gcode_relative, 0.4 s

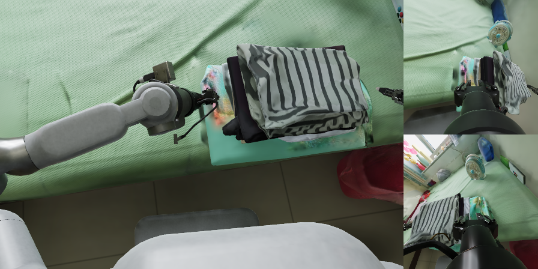R 475 -555 245, 64 42 -65, 3 -85 -52, 26. L 487 -77 249, 36 -47 -81, 3 -86 51, 27. Camera 116 -14 1152, 29 -2 -96, -8 -100 0

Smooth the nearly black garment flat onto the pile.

M2
